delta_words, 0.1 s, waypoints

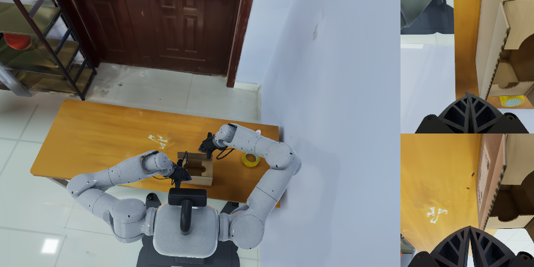R 18 1197 546, -57 82 4, -6 1 -100, 0. L -30 1198 380, 57 82 -3, 5 0 100, 0. Camera 1406, 2 88 48, 100 -2 0

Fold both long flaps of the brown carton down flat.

R down 20 near 20 ccw 1 tipright 1 L down 20 away 20 tipleft 1
